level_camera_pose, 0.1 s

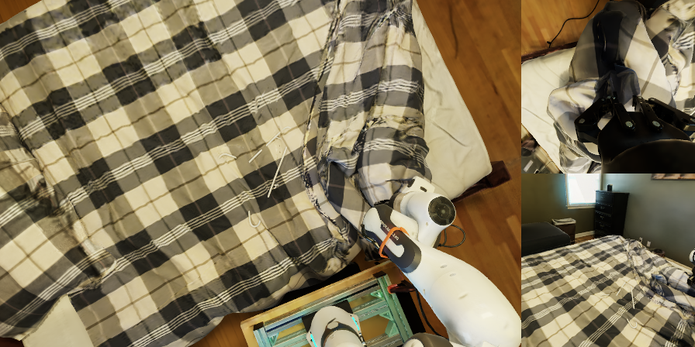R 437 1081 -60, 0 100 0, -98 0 -21, 28. Camera 1192, 0 100 4, 100 0 0
R609770235500600500402500479028

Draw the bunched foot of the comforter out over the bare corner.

R620772241500600500404500473000
